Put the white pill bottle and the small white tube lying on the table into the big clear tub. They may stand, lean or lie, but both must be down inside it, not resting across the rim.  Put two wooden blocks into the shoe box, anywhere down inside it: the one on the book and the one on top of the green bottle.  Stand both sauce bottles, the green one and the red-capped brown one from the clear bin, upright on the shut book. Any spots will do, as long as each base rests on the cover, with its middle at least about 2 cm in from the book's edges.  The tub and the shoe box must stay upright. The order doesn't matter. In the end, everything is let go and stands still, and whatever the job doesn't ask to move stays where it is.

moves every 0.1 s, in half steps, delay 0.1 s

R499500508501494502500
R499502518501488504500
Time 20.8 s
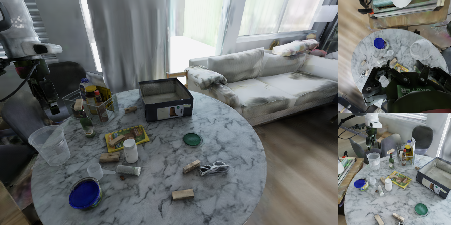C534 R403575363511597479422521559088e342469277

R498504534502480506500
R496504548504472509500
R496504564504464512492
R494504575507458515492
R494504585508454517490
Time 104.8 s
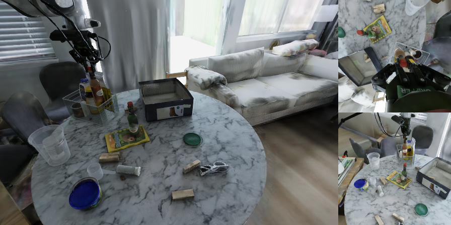C534 R408566439502600501401502510028e370478325

R523444457498510507490
R531470441498510507490
R535492431498510507490
R524500436499508506490
R524504436502506506490
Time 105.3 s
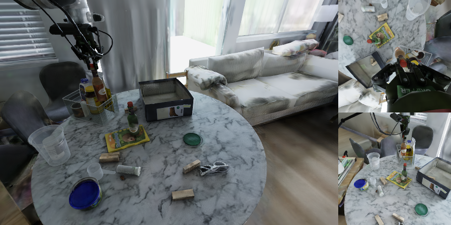C534 R416562430502600499402502518028e370475321

R527506437504504505490
R533508435506502505490
R522502450506500505490
R524506452506500505490
R525510451505502504490
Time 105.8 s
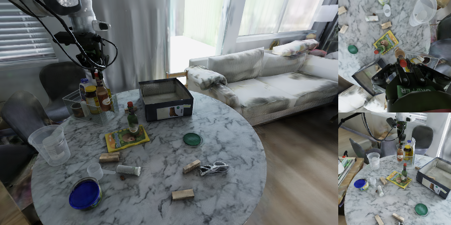C534 R424567417501600497403501524028e370473315

R530516444507504502490
R523508457507502502490
R521518461507502502490
R519528465507502502490
R520536467507502502490
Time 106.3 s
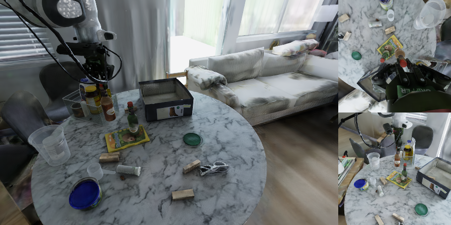C534 R431574407501600497404502528028e369472311

R518544474505504504490
R514542482505504504490
R510538493505502504490
R505526504507500502490
R504520512507500502490
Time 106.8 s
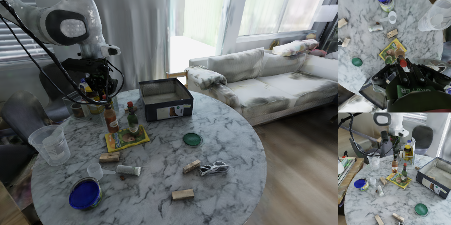C534 R434585399501600497405502532028e370472310

R503516518505500504490
R505512519505500504490
R505510519505500504490
R506510521505500504490
R506504521505500504490
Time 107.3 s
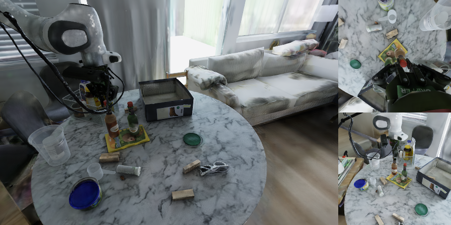C534 R434590398501600498406501533028e371472312

R506502521
R506502521
R506502521
R504498522
R504494522
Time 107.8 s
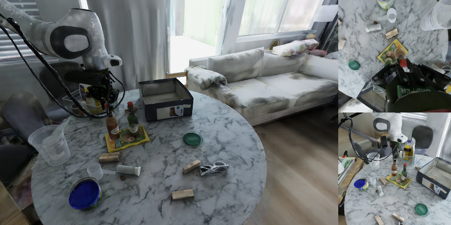C534 R434593398500600498406501534028e372473313

R504490522
R504488522
R504488522
R505488519
R505490516
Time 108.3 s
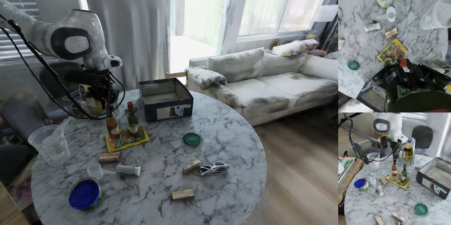C534 R434593399500600499406500534028e372473313

R504492512
R502498506
hold
hold
hold
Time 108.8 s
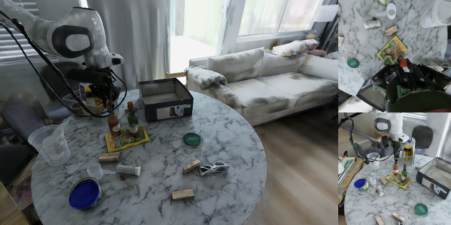C534 R435592401500600501406499533028e373473313

hold
R498498497
R498496497
R499498498
hold
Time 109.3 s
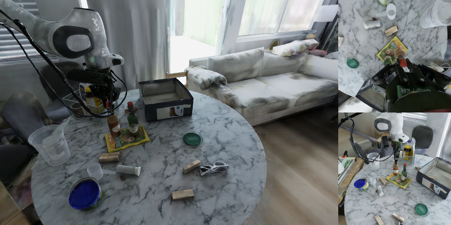C534 R435593401499600500406499533028e373473314

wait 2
R499508498
R500516497
R500518497
R502522499
R502524499
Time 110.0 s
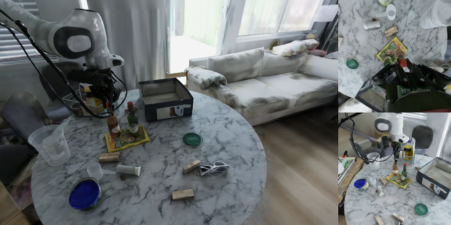C534 R434594401499600499406499533028e373473314

R503524500
R502520503
R504520505
R505520506505502496490
R505516506505502496490
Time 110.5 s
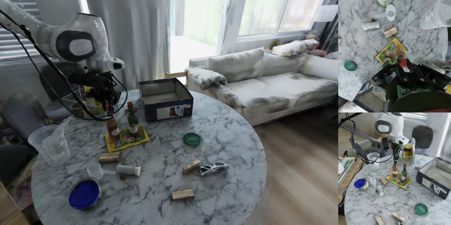C534 R434596400498600498406498533028e374474315

R504514505505502496490
R504510505505502496490
R504508505505502496490
R504506505505502496528
R504506505505502496528
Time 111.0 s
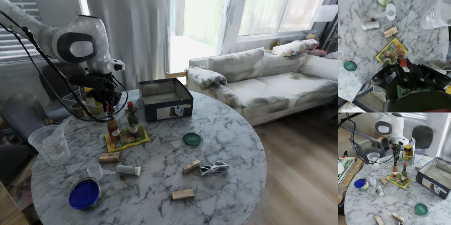C534 R434597400498600498406499533028e375474316

R501506502505502496528
R498508497503502498519
R495508494500502500510
R497506492
R496500495
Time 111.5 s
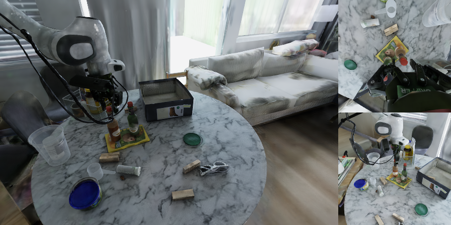C534 R435598401499600500406499533056e375474316

R499498498
hold
hold
hold
hold
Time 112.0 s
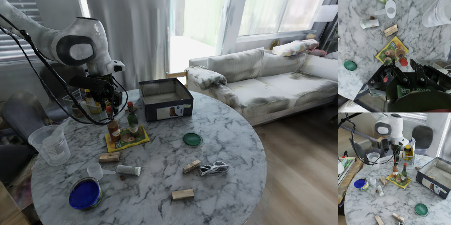C534 R435598401499600500406499534056e374474316

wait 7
R500484497
R500466497
R500446497500504503500
R499432496499508506500
R505434494499514508500
R508442491500520513500
R518458481499526516500
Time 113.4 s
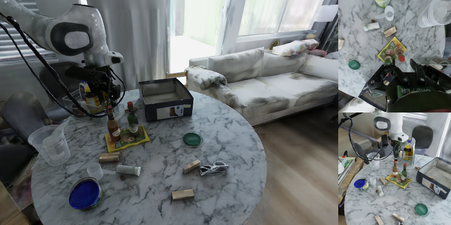C534 R434589400498600501408497538056e372472312

R528472471499530518500
R543488454499534521500
R552500443497536522500
R560510434498538524500
R562514433497538525500
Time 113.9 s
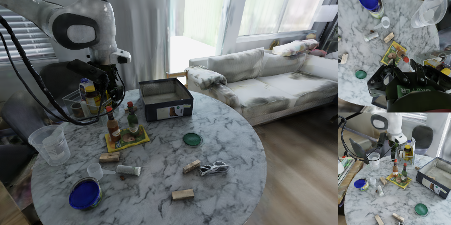C534 R440585392487599503418487556056e373472309

R552516450496530521500
R554518452494530522500
R555520453493532523500
R549518462493528520500
R556520455493530520500
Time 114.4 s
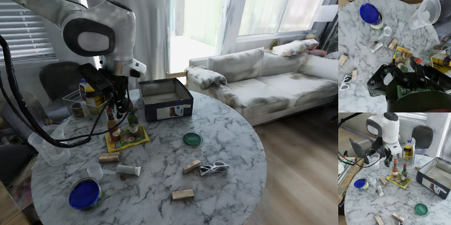C534 R448587379475597506434479572056e378473308

R561522451493532523500
R554518459491528522500
R559522452490530523500
R562528450488532524500
R552524463490526520500
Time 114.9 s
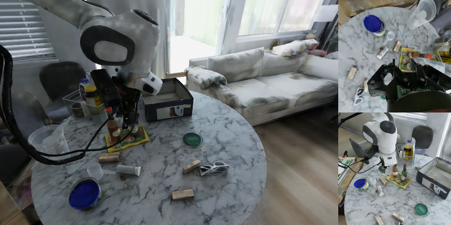C534 R456589368465593508453475584056e385476310

R554534462488530524500
R555540460485532527500
R557552456483538531500
R562562456481540532500
R558574461480540533500
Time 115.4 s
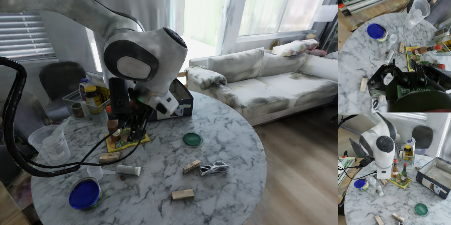C534 R463595358454588510476476594056e394482312

R553580467478538534500
R546586475475536534500
R539586482476532531500
R534568492481522525500
R528560497483518521500
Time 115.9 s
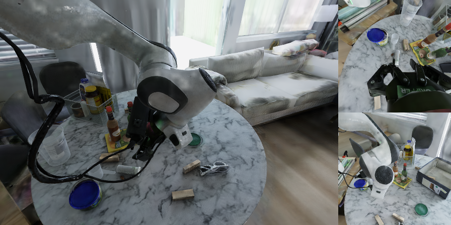C534 R469608351440579513503486599056e408493316

R523550500485516517500
R520544500487514515500
R517534499490510513500
R517532499491508512500
R514530499492508509500
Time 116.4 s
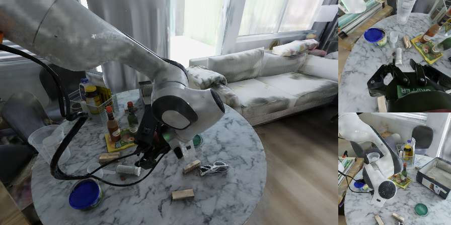C534 R470615351435575514513493599056e415502318

R514530499492508509500
R512530499492506509500
R512524499493504508500
R510526500493504508500
R510526500493506508500
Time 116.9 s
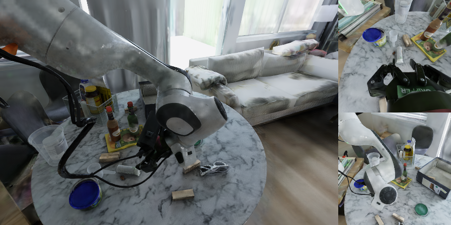C534 R471619351433573514517497598056e418506318

R510522500493504508500
R510518500495502506500
R510514500496502505500
R510510500
R508510501
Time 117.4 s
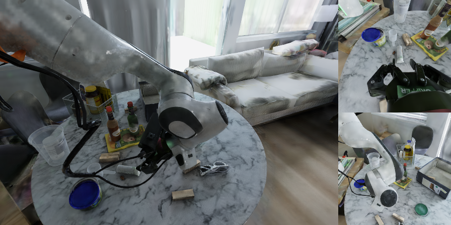C534 R471621351432572514519499598056e419508319

R507508500
R507510500
R506510498
R504506499
hold
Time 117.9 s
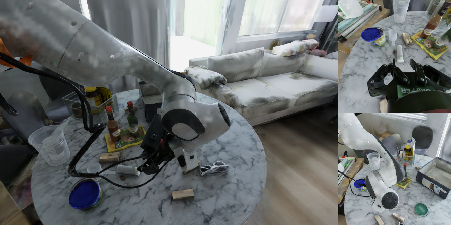C534 R472622350431571514520500598056e420510319

hold
R498496501
R498496501
R497498500
R497498500
R497498500
R496498501
R496498501
R496498501
R496498501
R497498500
R497498500
R497498500
R496498498
R496498498
R490512500
R486526501
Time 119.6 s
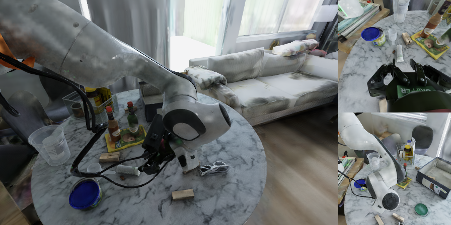C534 R472622351430571513519501598056e421511319

R480542503
R481552505
R484554505
R488550507
R492546506504498495500
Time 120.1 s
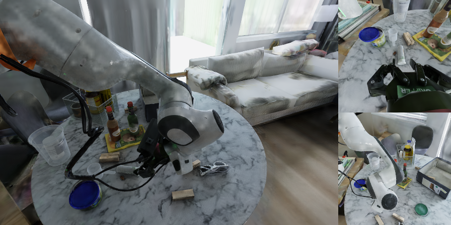C534 R468627351429570513520502598056e420511320

R496540505505496496500
R499538506505496496500
R502536506505496496500
R503538508506496495500
R503540508506496495500
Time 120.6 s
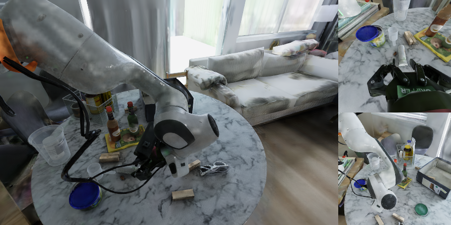C534 R465630351429569513521503598056e420511321

R503536508506496495500
R505532506505496496500
R508526507505496496500
R509524506506496495500
R509522506506496495500
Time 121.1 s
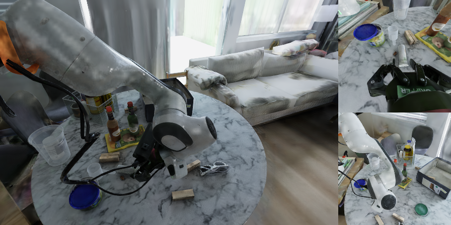C534 R464632351429569513520503598056e420512322

R509522506506496495460
R508520504505498496460
R507514502503498498460
R506508501502500499460
R506500501500500500467
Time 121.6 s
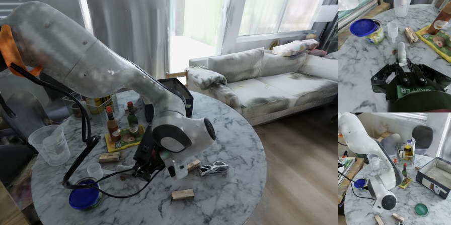C534 R465635352430571513519501598033e420513322

R506500501500500500467
R506500501500500500467
R504502499
R504502499
hold
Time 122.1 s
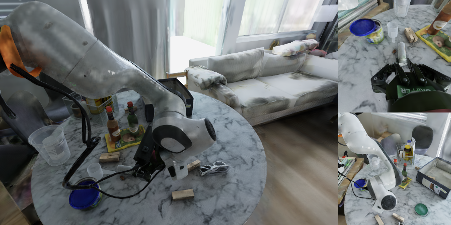C534 R465635352430571514519500598033e421513321

hold
hold
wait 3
R502486503
R507470510
R508456511498500497490
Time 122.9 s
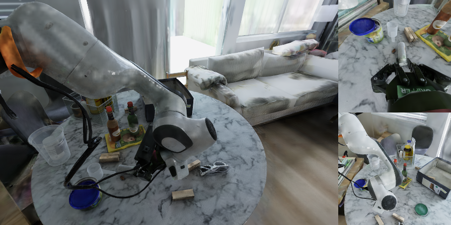C534 R466635352431571514519499598033e421513321

R505442514496502495490
R496424508490504490490
R488408504486504485490
R476392501480504477490
R463384498477506470490
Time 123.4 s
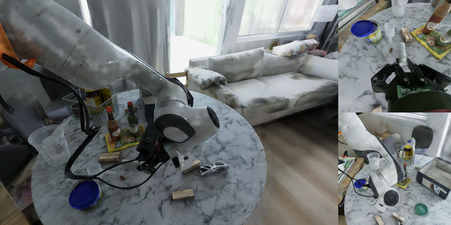C534 R470628355435575513520500598033e418508321

R442378496474508462490
R425374497473510458490
R404378496473512455490
R387382493475514454490
R368396492478514454490
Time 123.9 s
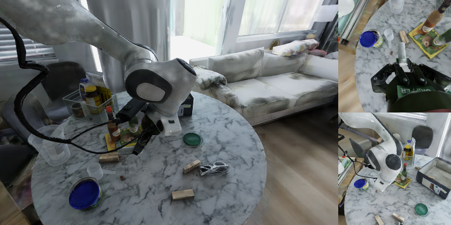C534 R467609357456590501524511596033e400489320

R356408492479514453490
R354426490483512458490
R357442491488512461490
R366454489491510464490
R373460489492510466490
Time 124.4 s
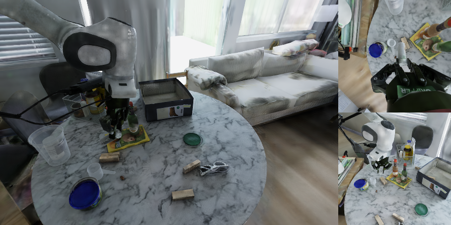C534 R449595360482598488534518592033e376472307

R377462491492510466490
R381464493493510468490
R381464493493510468490
R384464493493510465490
R387466490493508465490
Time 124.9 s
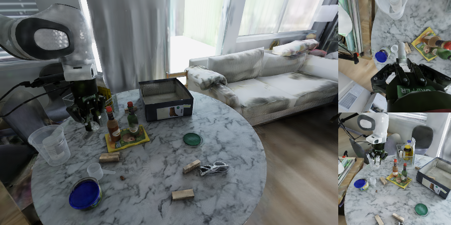C534 R431589363502598480542517589033e362468294

R389466489492508466490
R389464484492508466490
R394464480490510467490
R396462479489510466490
R400462478489510466490
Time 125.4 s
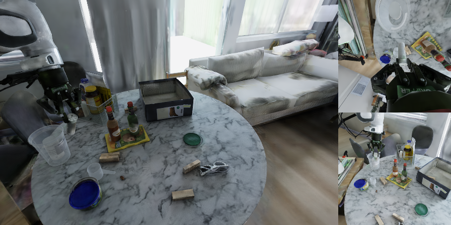C534 R412583367522594475548512587033e352467287

R412466477490508467490
R419468476491508469490
R429470476491508472490
R443474475492506476490
R453484478492506476490
